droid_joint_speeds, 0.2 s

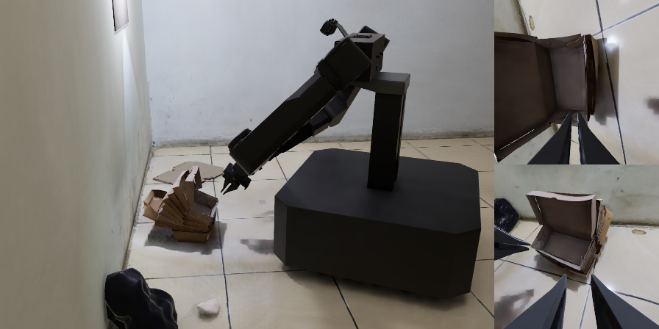R joints -29 29 68 -75 -49 5 0, 450 -41 196, 58 71 -39, 72 -67 -15, 29. L joints 43 -29 -92 88 8 8 -60, 429 109 178, 63 2 -78, -77 -16 -62, 7. Camera -285 1665 903, 35 -87 -34, -93 -37 0

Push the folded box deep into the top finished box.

[0.05, -0.28, -0.07, 0.13, -0.15, -0.39, 0.23, 0.70, -0.07, -0.33, -0.03, 0.42, -0.19, 0.10, -0.11, 0.91]
